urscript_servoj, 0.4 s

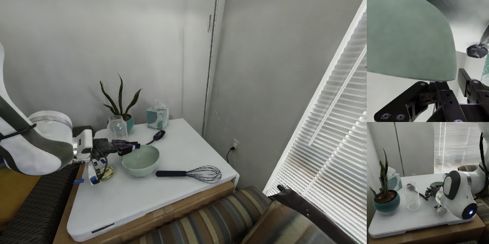R joints 17 52 3 -110 -136 120 153, 693 108 78, 90 -32 -30, 28 94 -19, 24. Camera 403 -304 439, 77 46 -45, 53 -85 5
servoj([0.2989, 0.9000, 0.0449, -1.9270, -2.3691, 2.0943, 2.6645])
rq_move(187)

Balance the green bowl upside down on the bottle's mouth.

servoj([0.3006, 0.9039, 0.0483, -1.9228, -2.3557, 2.0898, 2.6593])
rq_move(255)
